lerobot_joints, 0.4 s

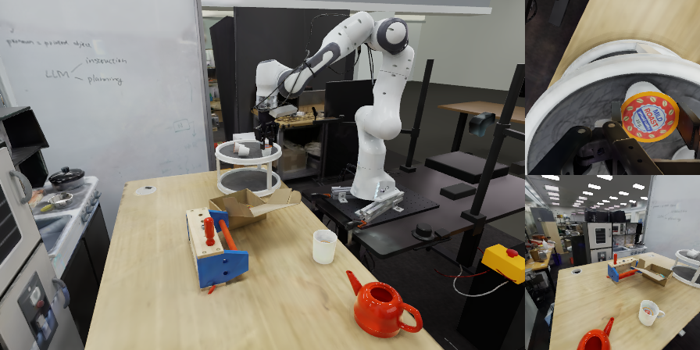R joints -14 -13 -9 -139 -2 127 42, 419 -182 222, 0 0 -100, 90 43 0, 51. Camera 904 944 610, -35 -85 -39, -92 38 0
{"j1.pos": -14.1, "j2.pos": -13.1, "j3.pos": -9.2, "j4.pos": -139.2, "j5.pos": -2.4, "j6.pos": 127.1, "j7.pos": 42.1, "grip.pos": 57}

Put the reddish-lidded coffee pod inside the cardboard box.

{"j1.pos": -13.7, "j2.pos": -14.9, "j3.pos": -8.3, "j4.pos": -135.0, "j5.pos": -2.5, "j6.pos": 121.2, "j7.pos": 43.5, "grip.pos": 12}
